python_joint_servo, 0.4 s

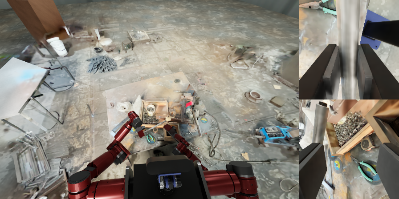R joints 118 -114 42 97 -18 -89 -87, 433 -109 241, 71 28 -64, -41 -58 -71, 47. L joints -133 -113 132 -79 -28 119 7, 414 123 222, -10 -17 -98, -92 -37 15, 14. Camera -51 70 1241, 64 -4 -77, -7 -100 -1
right.servo_j([2.061, -1.986, 0.726, 1.695, -0.322, -1.546, -1.514])
right.gripper.move(0.047)
left.servo_j([-2.320, -1.972, 2.302, -1.378, -0.496, 2.071, 0.120])
left.gripper.move(0.014)

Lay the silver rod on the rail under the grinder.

right.servo_j([2.134, -2.140, 0.715, 1.570, -0.449, -1.627, -1.199])
right.gripper.move(0.045)
left.servo_j([-2.513, -2.161, 2.288, -0.902, -0.506, 1.820, 0.166])
left.gripper.move(0.000)
